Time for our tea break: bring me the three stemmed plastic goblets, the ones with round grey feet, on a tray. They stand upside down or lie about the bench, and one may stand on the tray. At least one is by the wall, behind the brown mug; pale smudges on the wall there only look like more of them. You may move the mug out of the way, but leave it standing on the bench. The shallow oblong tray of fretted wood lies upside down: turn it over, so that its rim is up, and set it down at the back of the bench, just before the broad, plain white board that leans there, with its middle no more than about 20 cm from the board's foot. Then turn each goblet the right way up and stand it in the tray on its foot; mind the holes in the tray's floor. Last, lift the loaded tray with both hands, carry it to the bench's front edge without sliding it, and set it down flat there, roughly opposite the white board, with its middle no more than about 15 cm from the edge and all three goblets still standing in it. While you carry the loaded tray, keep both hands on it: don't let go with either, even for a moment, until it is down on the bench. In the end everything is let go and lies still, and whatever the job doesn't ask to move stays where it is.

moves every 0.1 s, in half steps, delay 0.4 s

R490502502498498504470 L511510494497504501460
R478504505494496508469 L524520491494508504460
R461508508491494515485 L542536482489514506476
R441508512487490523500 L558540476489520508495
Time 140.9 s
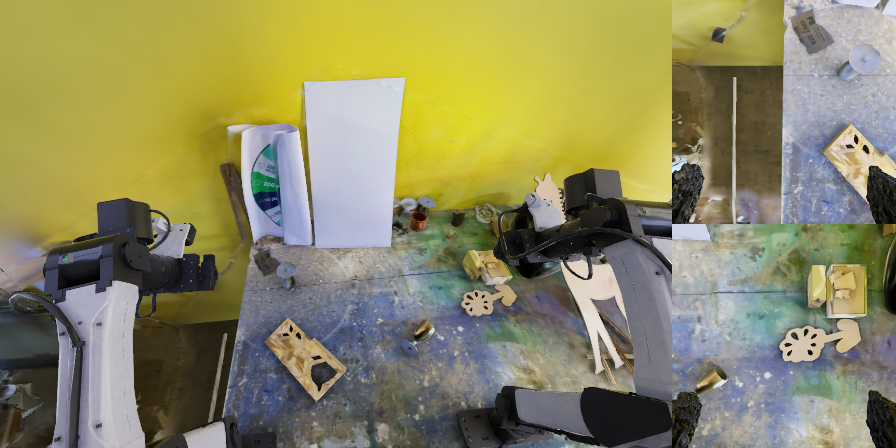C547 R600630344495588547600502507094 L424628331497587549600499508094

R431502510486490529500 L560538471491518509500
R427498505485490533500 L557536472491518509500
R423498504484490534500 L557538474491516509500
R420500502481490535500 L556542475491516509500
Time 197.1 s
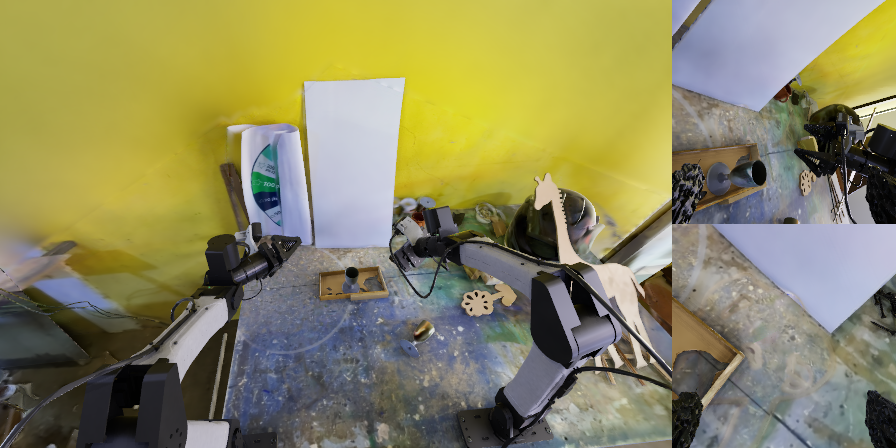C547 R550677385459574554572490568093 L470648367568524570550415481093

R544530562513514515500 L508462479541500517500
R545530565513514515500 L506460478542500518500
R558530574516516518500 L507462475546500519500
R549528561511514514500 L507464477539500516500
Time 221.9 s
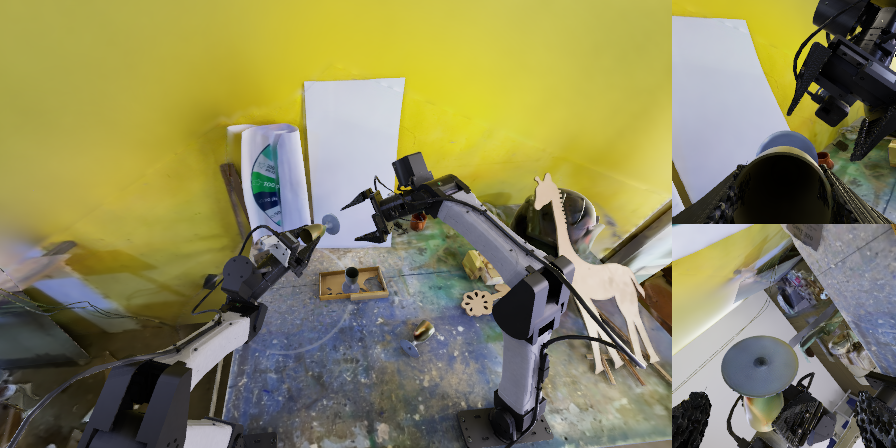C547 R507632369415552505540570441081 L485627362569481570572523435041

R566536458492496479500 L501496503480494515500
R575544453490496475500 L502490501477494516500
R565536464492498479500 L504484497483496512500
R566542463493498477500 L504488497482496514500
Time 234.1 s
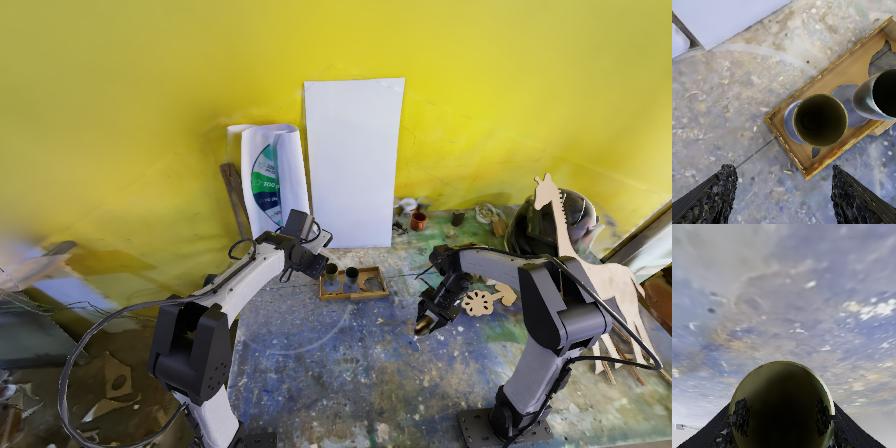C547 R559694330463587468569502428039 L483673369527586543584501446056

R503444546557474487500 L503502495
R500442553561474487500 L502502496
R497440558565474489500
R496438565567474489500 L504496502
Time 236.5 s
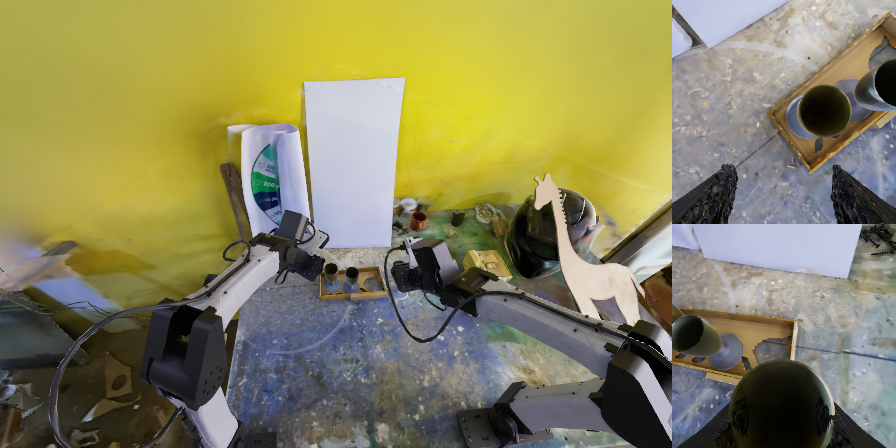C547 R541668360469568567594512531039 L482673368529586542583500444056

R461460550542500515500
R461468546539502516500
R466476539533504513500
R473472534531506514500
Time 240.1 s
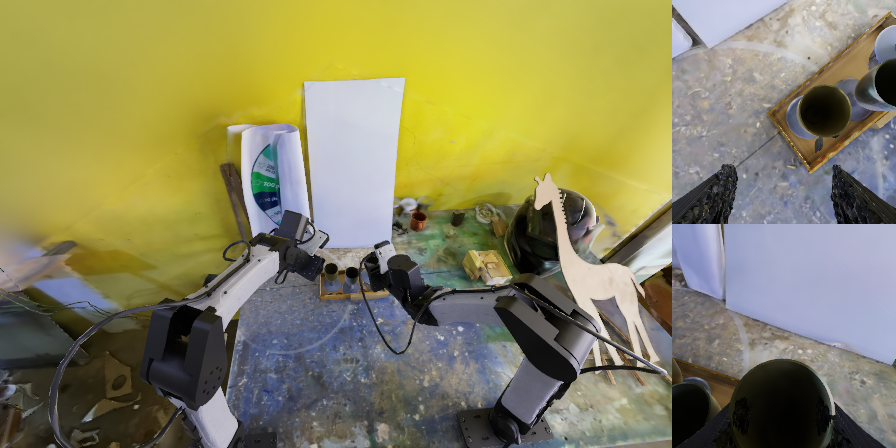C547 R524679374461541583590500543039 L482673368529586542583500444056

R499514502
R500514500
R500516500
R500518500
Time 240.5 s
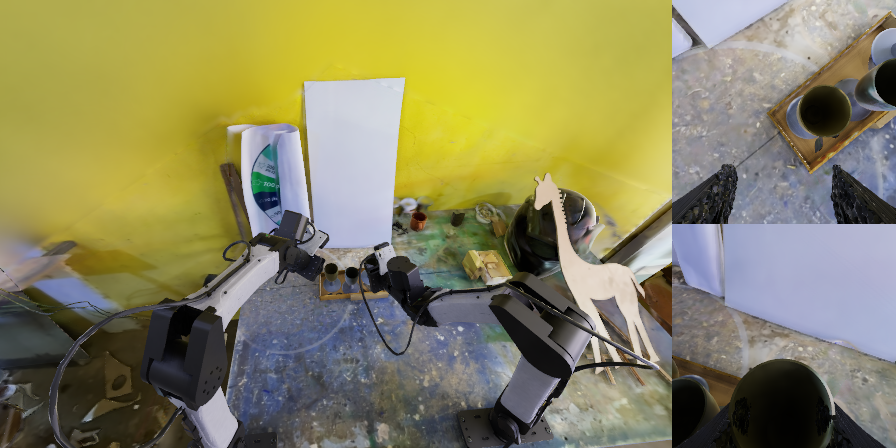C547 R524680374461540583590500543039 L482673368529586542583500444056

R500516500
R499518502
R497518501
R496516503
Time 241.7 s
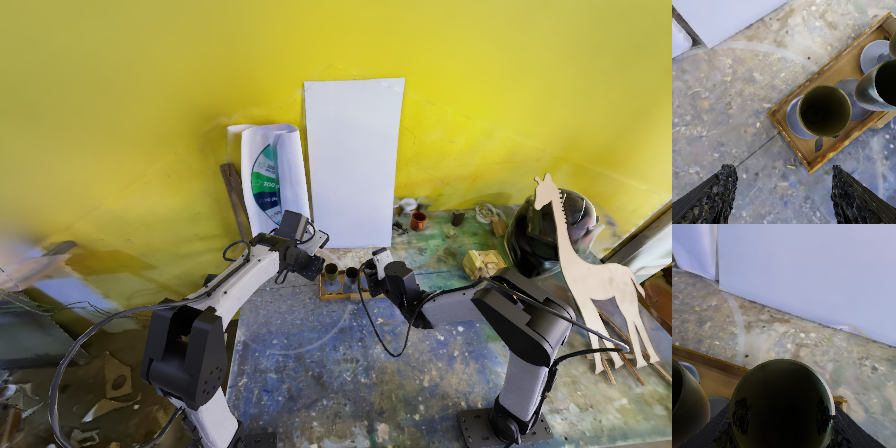C547 R524688375462543582590499543039 L482673368529586542583500444056

R493492510
R494492508
R496494505
R498496504
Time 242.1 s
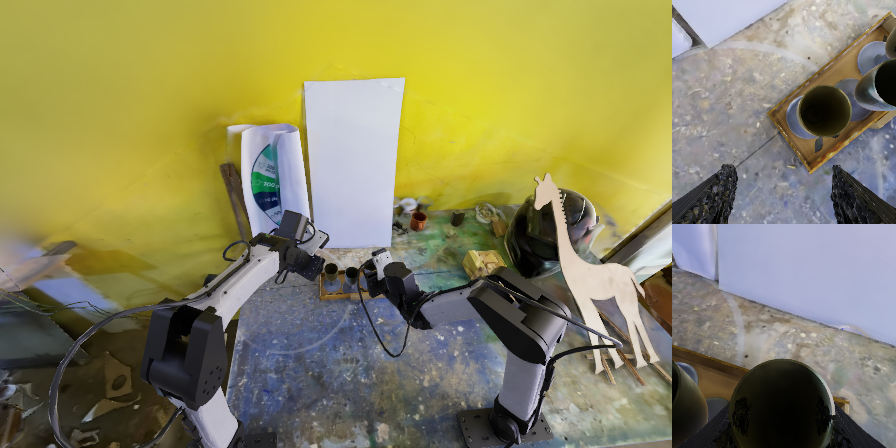C547 R524688375461542582590500543039 L482673368529586542583500444056

hold
hold
R501504498
R501504498
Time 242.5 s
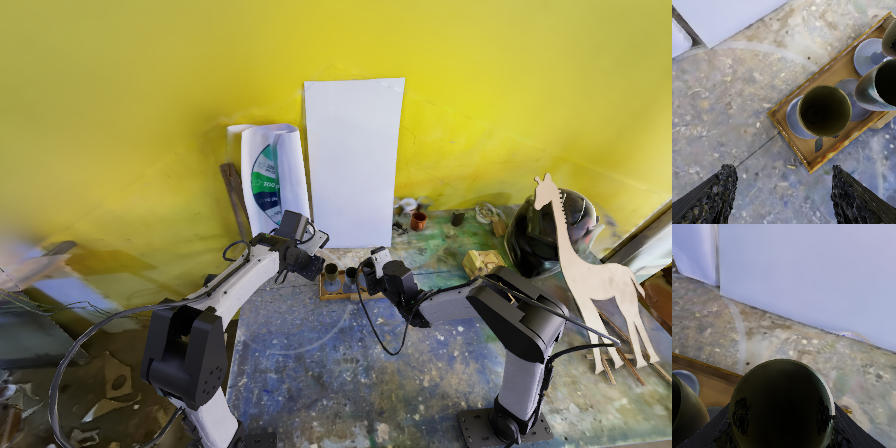C547 R523687376461541583590500543039 L482673368529586542583500444056

R501504498
hold
hold
hold
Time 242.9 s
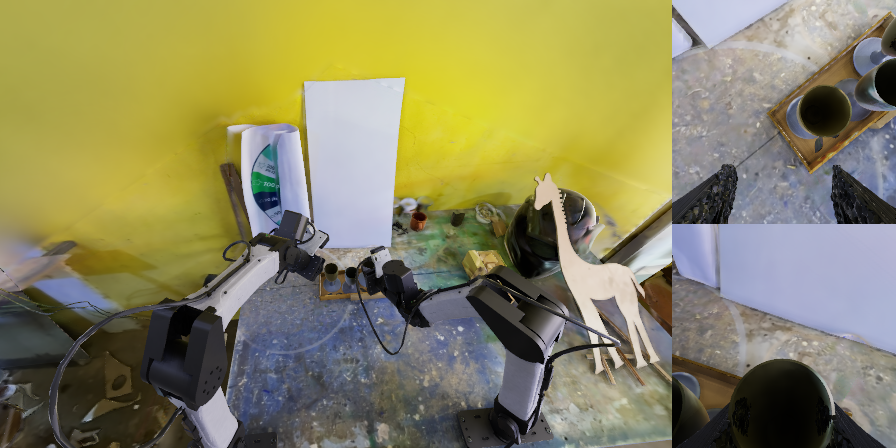C547 R523687376461541583590500543039 L482673368529586542583500444056

hold
R500504500 L501498498500506500460
R500510500 L502496496501510498460
R500510500500500500517 L504492491502524496480
R500508500500500500517 L507490486503536495500
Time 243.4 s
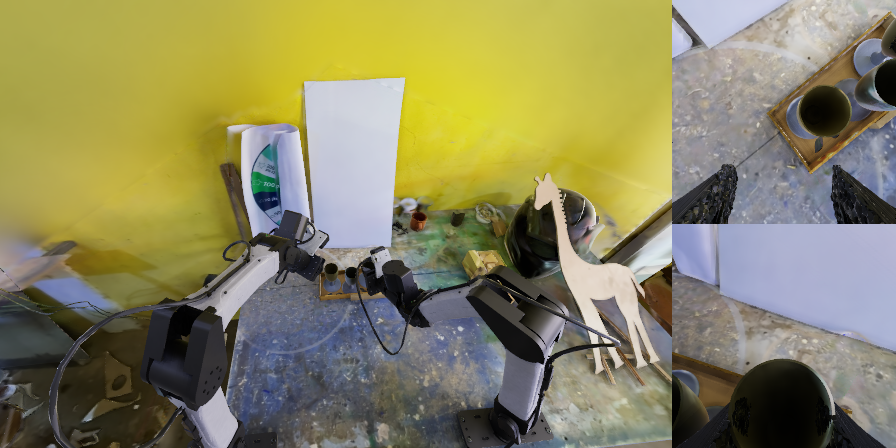C547 R523688376461541582590500543039 L482673368529586543583500444056

R500500500501500503511 L509494480503546493500
L512500475503554493500
R503492493 L516514470503558493500
R507486486 L518528466503562493500
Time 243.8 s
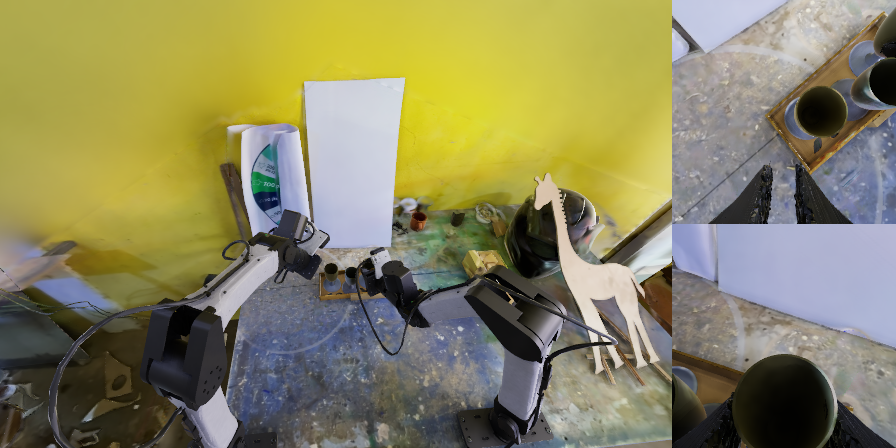C547 R523689376461542582590500543050 L482672368532585542580500440016

R515470467 L518542462502562492500
R524452449 L517558459499562493500
R528434445499500502500 L517582455494562493500
R527426453496504500500 L518604453492562494500
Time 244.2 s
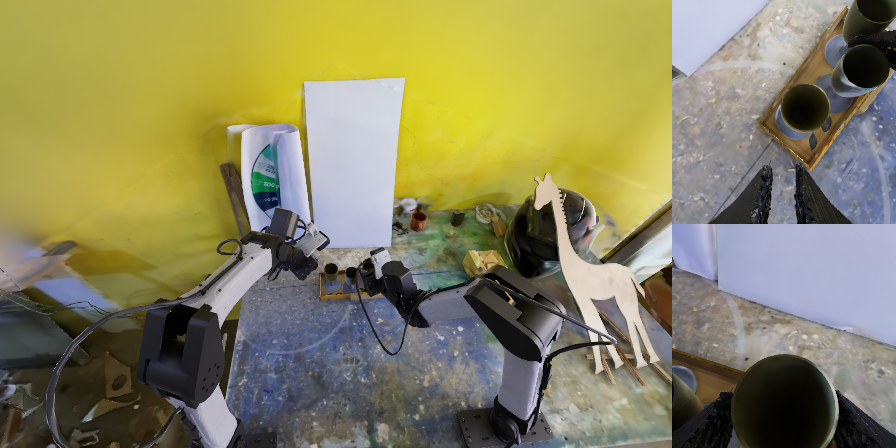C547 R523689376462542582590500543055 L483671367543582537565500424016

R532456464481510493500 L517622450489562495500
R539492470467516485500 L514624451490560493500
R540516477456520481460 L511604457493548492500
R542518480450522479460 L510586460493538492500
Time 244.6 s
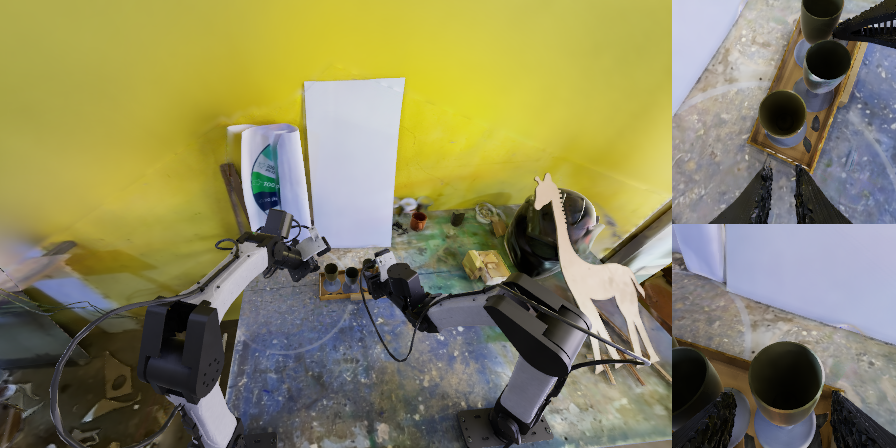C547 R525682371460542582590501543055 L485672365555579529542505409016

R548518478448524478480 L507560466493526492500
R554520475448524478500 L506546472492516494500
R559528473447526477500 L504542473489510495500
R566540473443526475500 L503542475486506496500
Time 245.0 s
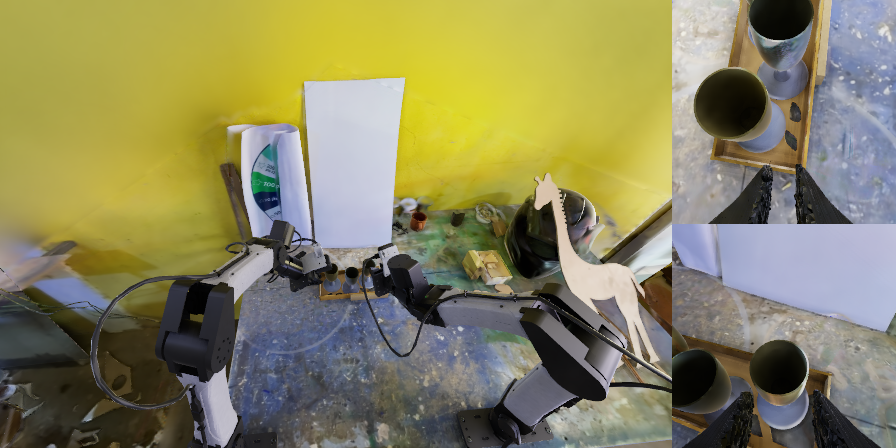C547 R528679368466554577592503538026 L486685362560578514518504402016

R558556474451522477500 L501542474486506496500
R549568470458516480500 L501542474485504495500
R542568467467510485500 L500540476486504498500
R532552475476508489500 L501524485490502498500
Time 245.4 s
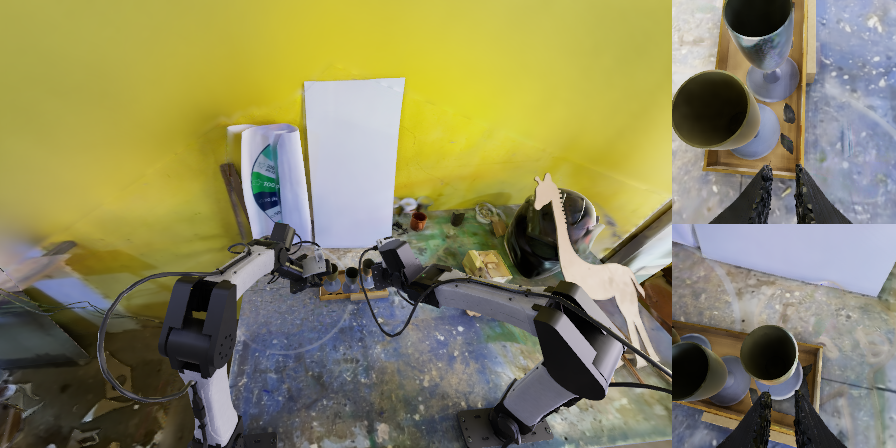C547 R530677367476571566596505529016 L487687361562577512511506401016

R525530485485506495500 L502508492
R519524489488506497500 L500500496
R517524492491504496500
R518530491491504496500
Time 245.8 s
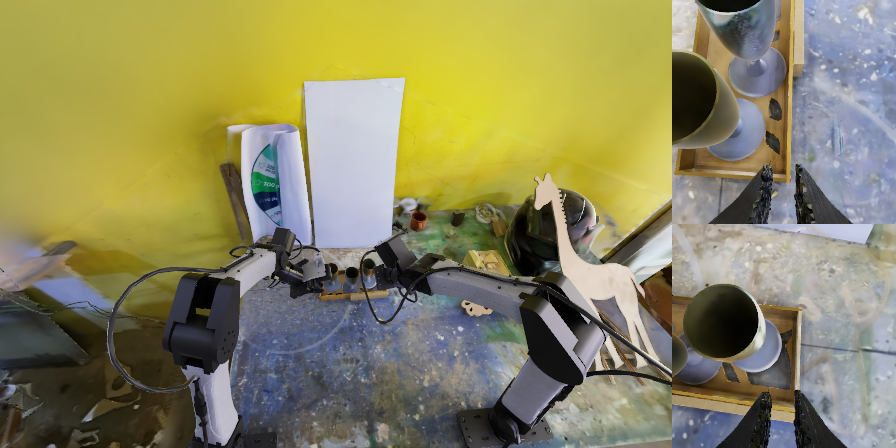C547 R535685365487583555598501521016 L487691358563577507510501400016

R517532492491502496500
R517530492493502497500
R517528492493502497500
R515524492495502497500
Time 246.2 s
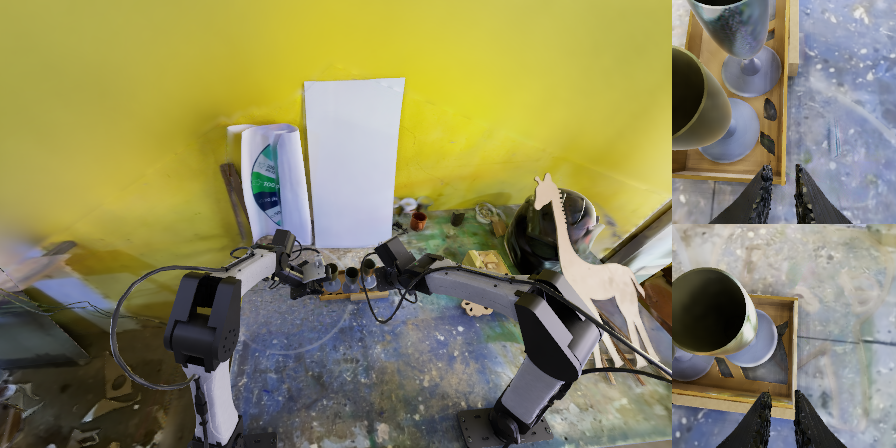C547 R535687365488584553598501520016 L487692358564576506509500400016

R515520492
R515520492
R517520492495502497500
R517520492495502497500
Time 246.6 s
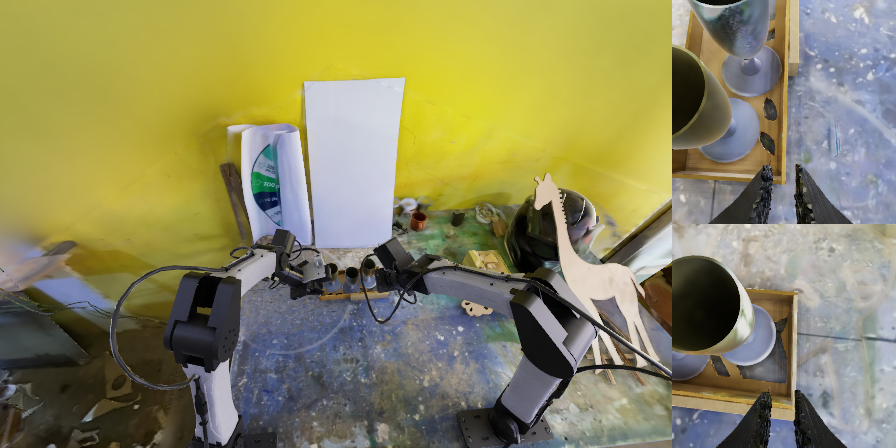C547 R536689364489585551598501520016 L487692358564576506509500400016

R514518493
R509512495
R504506497
hold
hold
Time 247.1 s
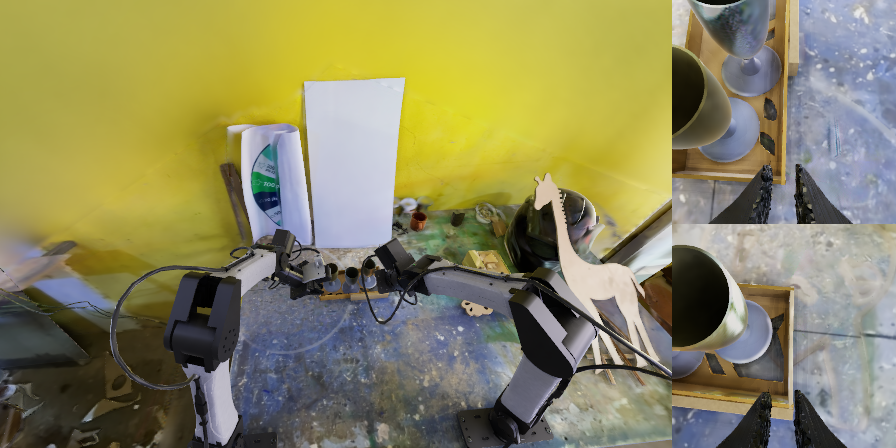C547 R537690364490586551598500519016 L487692358564576506509500400016

hold
R501506503 L504504500
R499510506 L508508502
R500522513 L514518502
R500530520 L524528505
R498526519 L523530507
R497518516503500499500 L526532506
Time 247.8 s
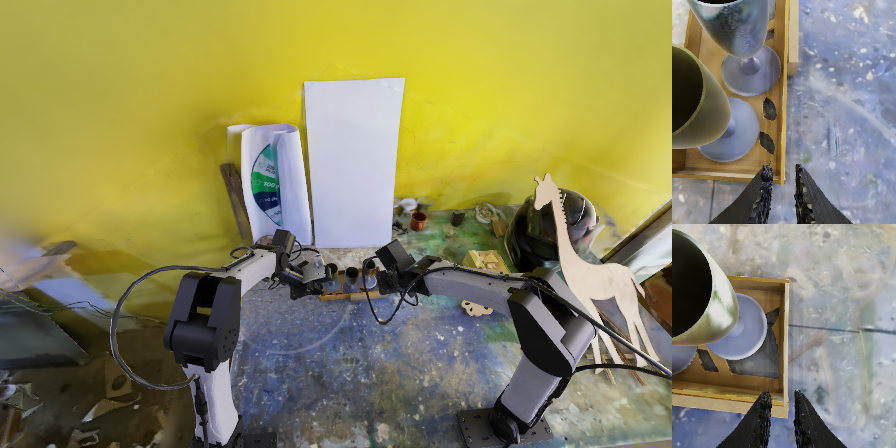C547 R537691364490586550598500519016 L487692358564576506509499400016

R495506511 L520524505
R496498509 L514516507
R497496507 L510512507
R497496505 L509512504
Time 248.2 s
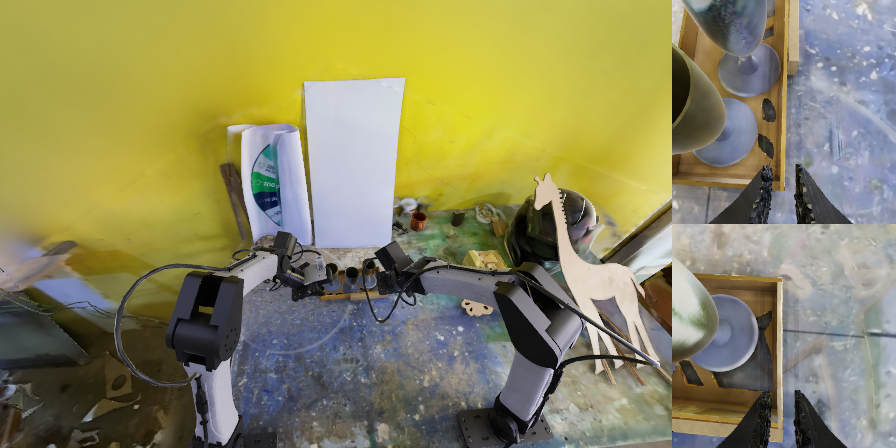C547 R538696366491587549599500517016 L488694358565576506509500400016

R498496504 L509512504
R498496504 L507512503
R497502505 L510514502
R498506510 L512514503
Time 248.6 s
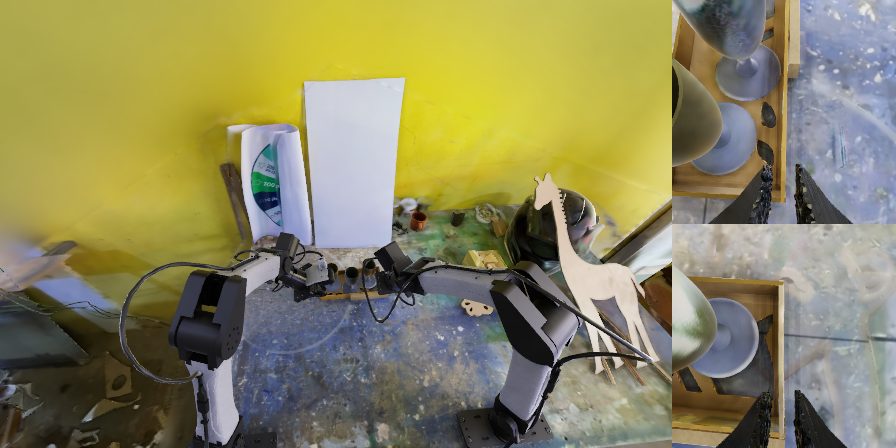C547 R538697367491587549599500517016 L489695358565576506509500400016

R497512512 L514516504
R498512514 L512518503
R497508516 L510518502
R496506518 L510518502
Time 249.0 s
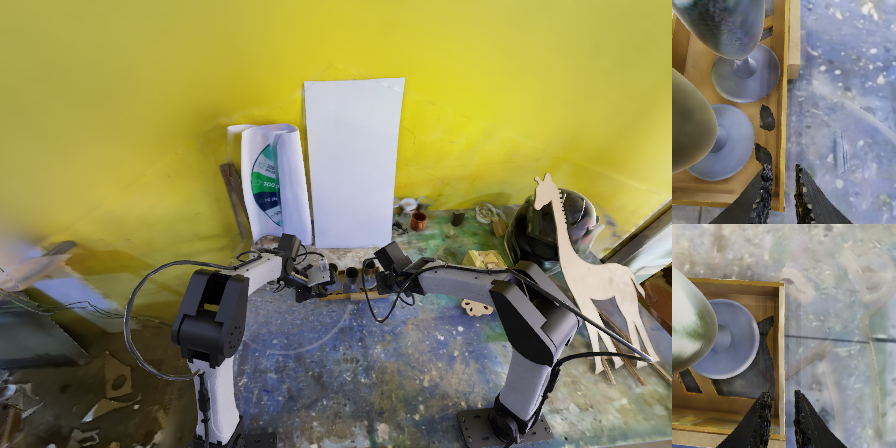C547 R537698367491587549599500517016 L491697358565576506509499400016

R495500515 L507512503
R495500515 L507512503
R494500517 L508514502
R494498517 L504512502
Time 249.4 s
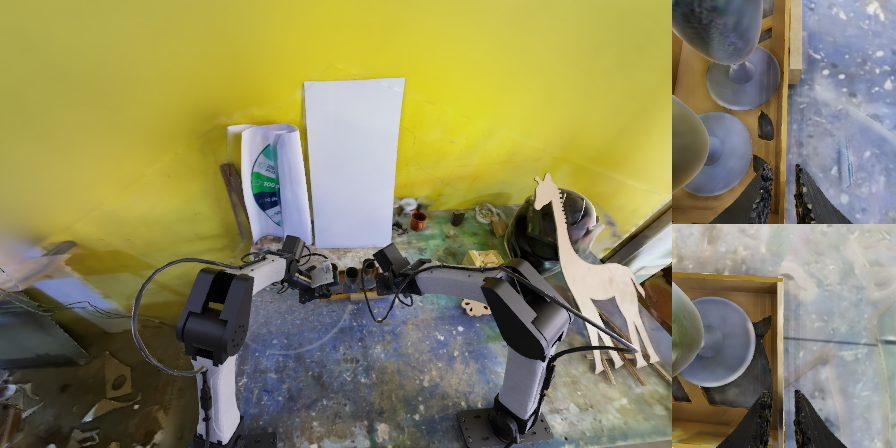C547 R538701368492587549599500517016 L493699358565576506509499400016

R494496513 L502510501
R494490513 L500506500
R492486512
R493488510
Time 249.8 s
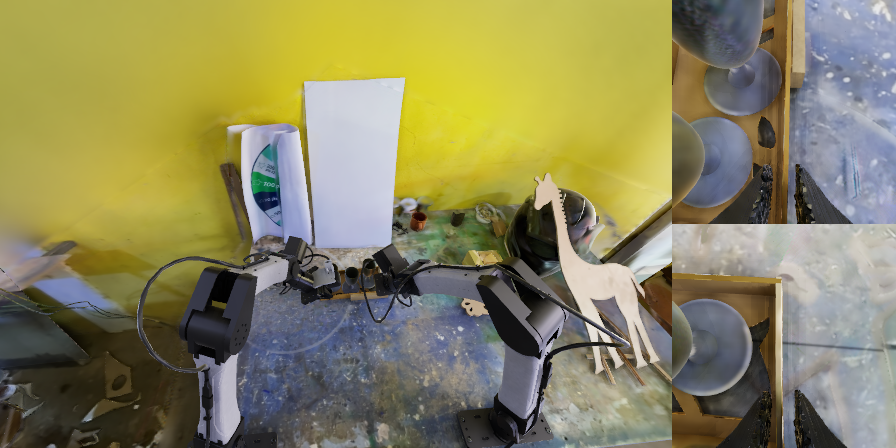C547 R538703368492587549599500517016 L494701359565576506510500400016

R493488510
R495488511
R495488511
R497492507
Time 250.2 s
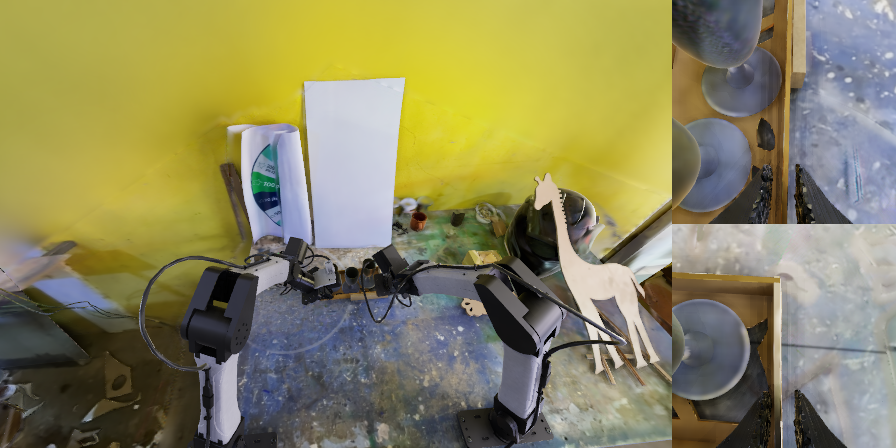C547 R538703369492587549599500517016 L494701359564576506510500400016

R499496502
hold
hold
R500500500500500500490 L500500500500500500490
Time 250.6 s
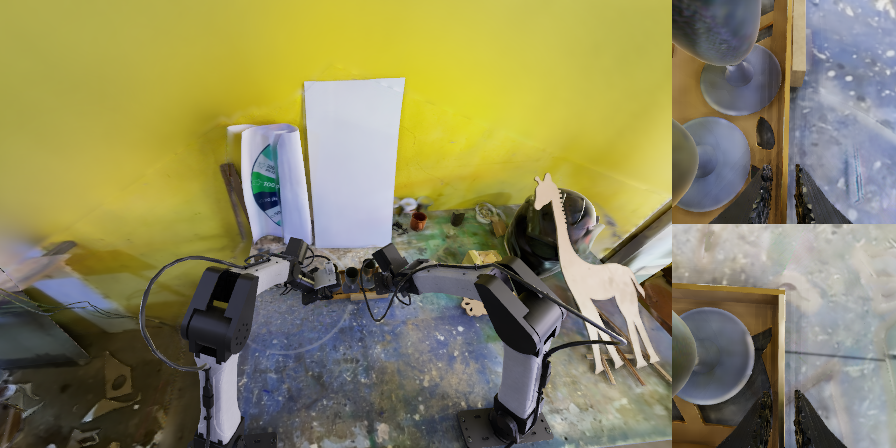C547 R537702370491586550598500518016 L494702359564577506510500400016

R500500500500500500490 L500500500500500500490
hold
hold
hold
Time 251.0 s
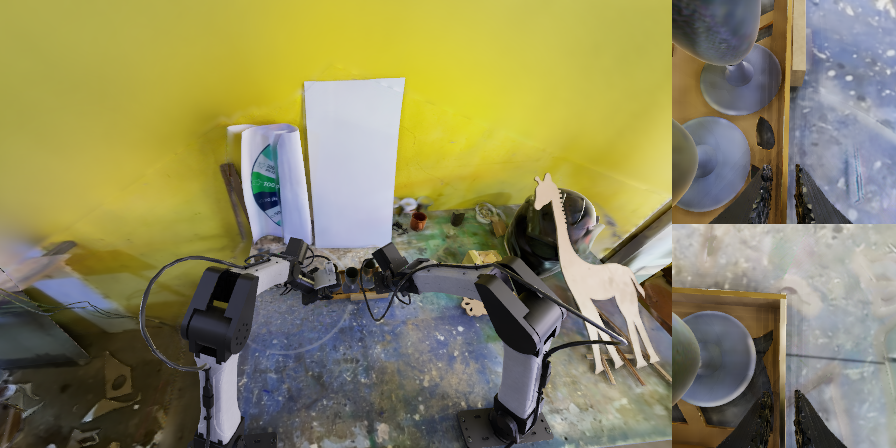C547 R537702370491586550598500518013 L494702359564577506510500400013

hold
R500500500500500500496 L500500500500500500496
hold
hold
hold
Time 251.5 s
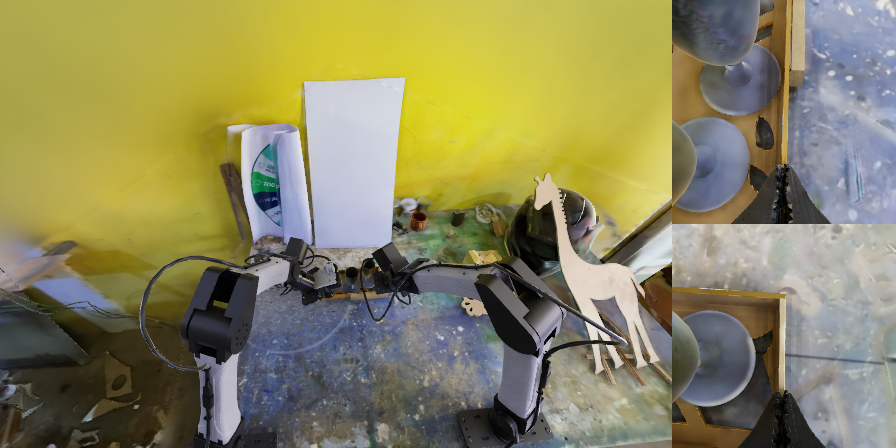C547 R537702370491586550598500518003 L494702359564577506510500400003

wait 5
R501494498 L500494500
R501490498 L500488500
R501476498 L498476499
R501462498 L498462499
R501442498 L497440501
R501424498 L498420504
R500408496 L497402501
R502396492505502504498 L497392496
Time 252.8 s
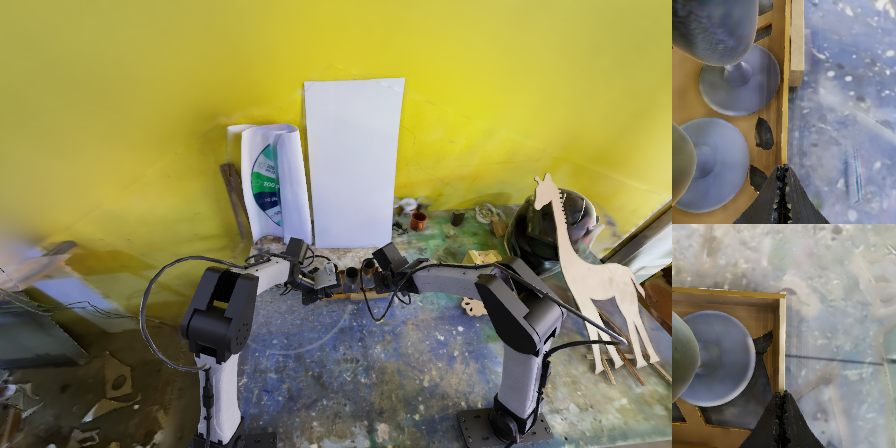C547 R537702370491586550598499518003 L494702359564576506510500400003

R502402472505502504498 L499398479
R503414455505502504498 L501408461
R506434430505502504498 L503428437
R509454411503504504498 L502448417
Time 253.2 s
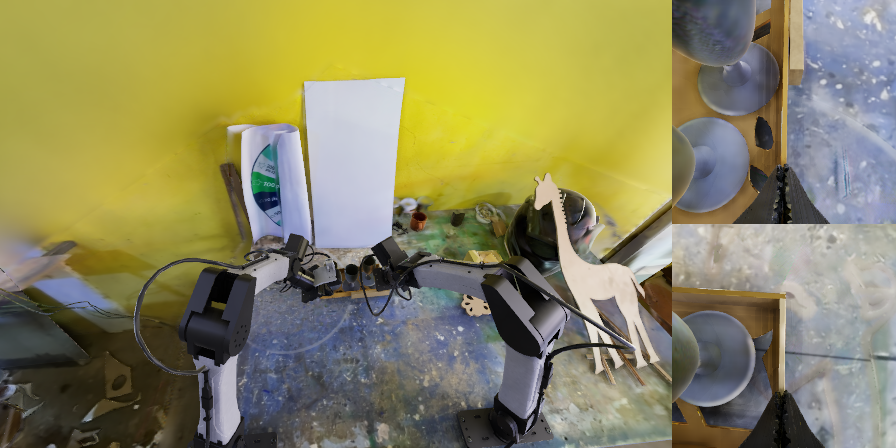C547 R537697370493588548598498519003 L495697358564577504509498400003

R510472417501504503498 L503466424
R511476421503506504498 L505472427
R512478422505506503498 L505476427
R511478419505506503498 L506476426
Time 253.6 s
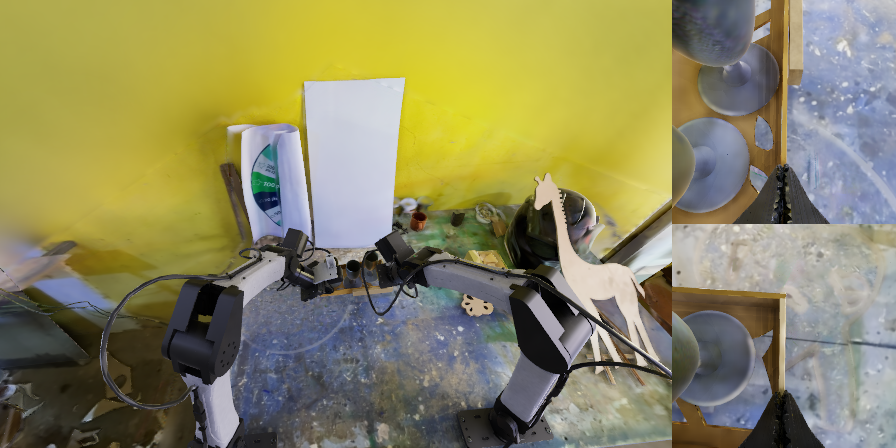C547 R538687364491587549598499519003 L495687352564577506510500401003

R512476417507506503498 L507474424507500499498
R512476417508504502498 L507476424507500499498
R513480420508506502498 L508478426507500499498
R514480418508506502498 L509480425507500499498
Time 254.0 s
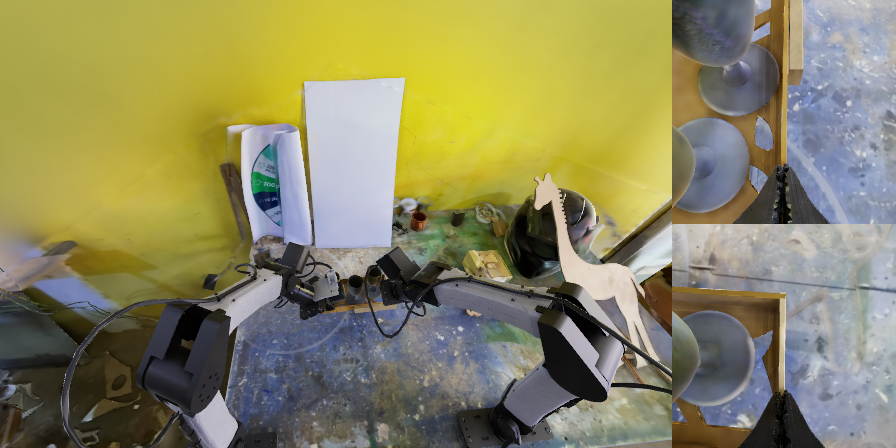C547 R538687351491588546598500520003 L496686339564577504510497401003

R515482416507506503498 L510482423507500499498
R513484420507504503498 L510484427507500499498
R513484420507504503498 L510482427507500499498
R512486417507506503498 L511484425507500499498
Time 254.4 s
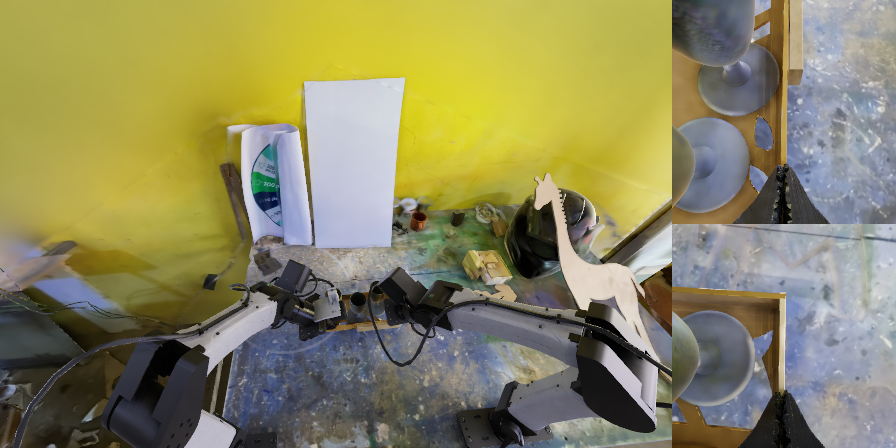C547 R539686338491588546598500520003 L497685325564577504510497401003

R513488420507504503498 L509484429507500499498
R513488420507504503498 L510484427505498498498
R514488418507504503498 L513484426506498496498
R514488423505504503498 L511484430506498496498
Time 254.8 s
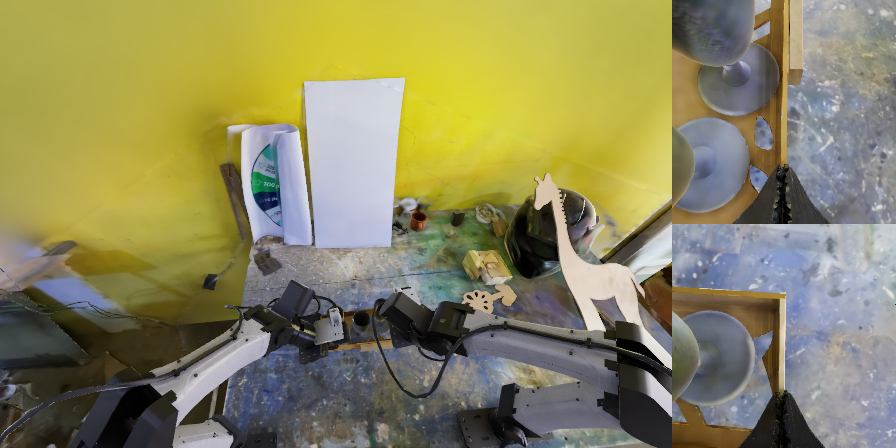C547 R541685324491588547598499519003 L499685312563577504510497401003

R514488423507504503498 L513484431507498494498
R517488422507504503498 L513484429507498494498
R515490425507504503498 L514484433507498494498
R517492426506504505498 L514484433508498493498
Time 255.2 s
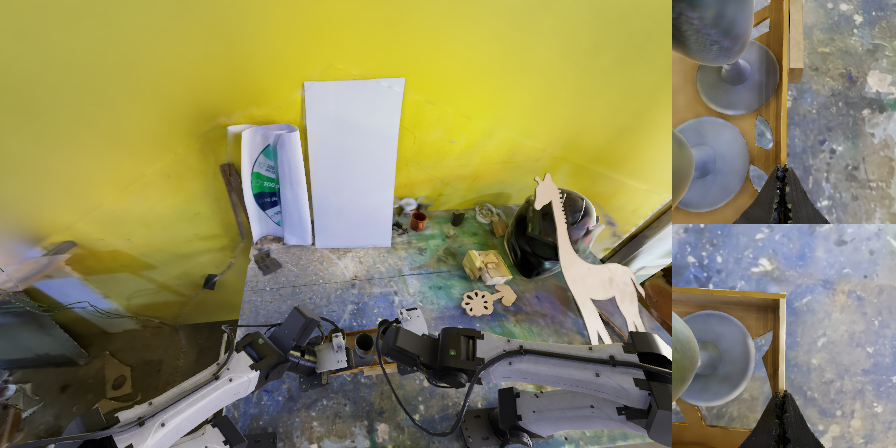C547 R542685310492588547598499519003 L500685298562578503510497401003

R518494424506504505498 L514486432508498493498
R514494438507504503498 L512486446508496493498
R513504449507506503498 L511496454508496493498
R512510455508506502498 L512504461508496493498
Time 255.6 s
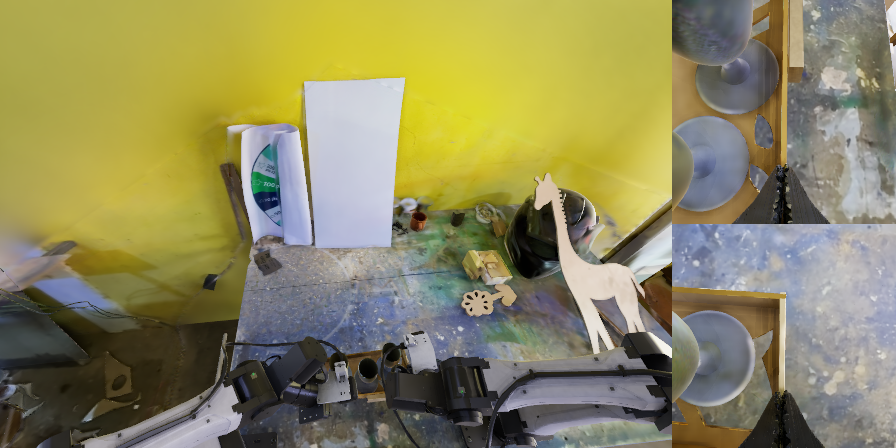C547 R543685297493588547598498519003 L501685285561579503509497400003

R511518468508504502498 L512512475509496491498
R509522482507504503498 L511516490509496491498
R507520499507504503498 L509512504509496491498
R507518503507504503498 L509508509508496493498
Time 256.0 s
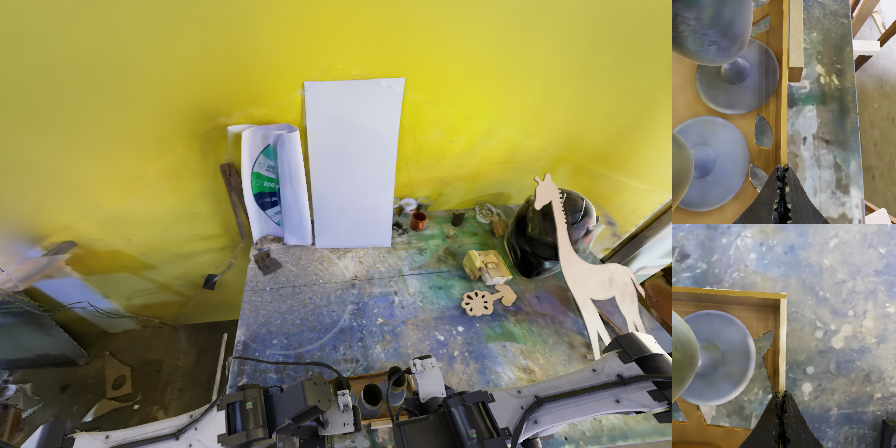C547 R544687285492588546598499519003 L502686273561579503509497400003

R506510505507502503498 L508498511506498492498
R506504505506502505498 L508492511506498492498
R506500507506502505498 L508488511506498492498
R508498506507502503498 L508488511505498494498
